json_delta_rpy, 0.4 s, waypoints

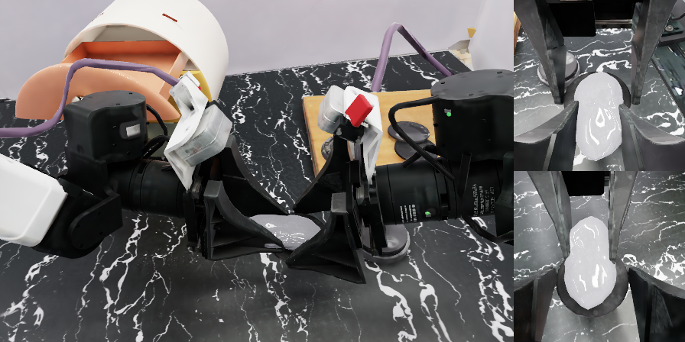R 199 -49 112, 26 92 -29, 96 -27 -1, 69. L 204 -22 114, -23 -97 -11, -97 23 0, 36. Camera -49 4 433, 73 -3 -68, -10 -99 -6

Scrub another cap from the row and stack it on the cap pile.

{"right": {"position": {"x": 2.0, "y": -0.2, "z": 0.0}, "rotation": {"roll": 0.2, "pitch": 0.2, "yaw": -0.2}, "grip": 0.62}, "left": {"position": {"x": -2.3, "y": -23.9, "z": -6.0}, "rotation": {"roll": 0.8, "pitch": 0.8, "yaw": -2.7}, "grip": 0.27}}
